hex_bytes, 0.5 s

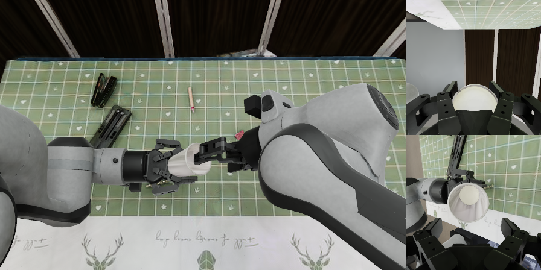R 19 595 179, -64 77 0, 77 64 -1, 85. L -33 688 199, 100 1 -1, 1 0 100, 48. Camera 871, -1 93 38, 100 1 0

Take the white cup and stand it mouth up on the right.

8008008008008008000008068077FC7FF80080F6F5
